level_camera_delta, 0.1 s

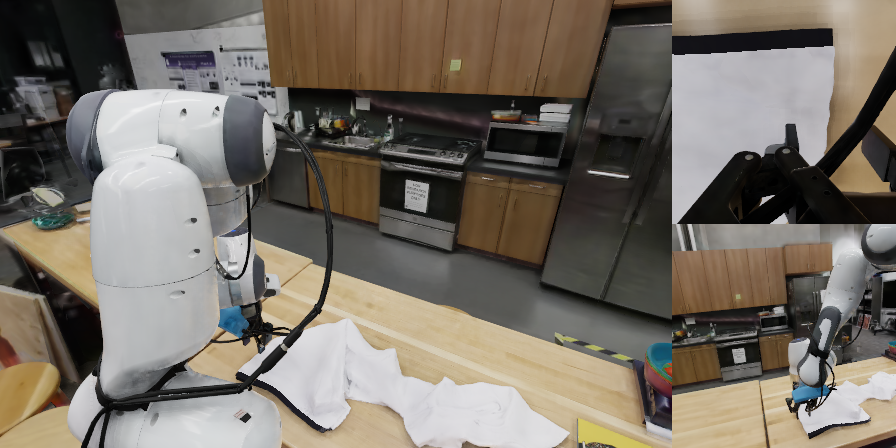R -246 686 684, -1 100 -1, -84 -1 53, 52. Camera 742, -2 44 90, 100 4 0

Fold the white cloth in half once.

R500498505501500499499
